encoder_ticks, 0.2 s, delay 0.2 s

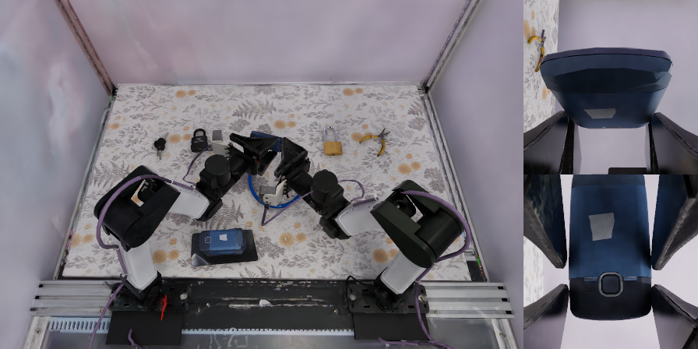R joints 41 95 27 66 0 -90, 350 -44 178, 75 66 -3, 2 2 100, 57. L joints -37 104 37 66 -1 -93, 364 -10 177, 81 -59 -1, 1 0 100, 58. Camera -176 -5 950, 50 2 -86, 1 -100 -2
2516,3129,2355,2804,2044,1023,57,1626,3237,2472,2801,2037,994,58

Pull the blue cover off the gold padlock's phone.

2483,3085,2387,2693,2024,1098,16,1626,3255,2433,2901,2040,1010,17
